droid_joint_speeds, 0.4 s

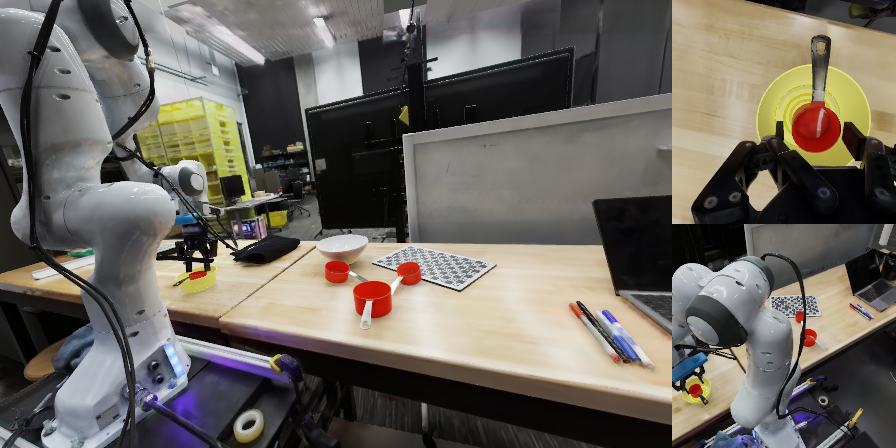R joints 17 -4 13 -151 7 133 13, 306 189 52, -25 -5 -97, -18 98 0, 64. Camera -273 -560 337, 90 38 -23, 36 -92 -13

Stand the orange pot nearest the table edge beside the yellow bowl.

[-0.23, -0.31, -0.23, -0.12, -0.16, -0.16, -0.23, 0.00]
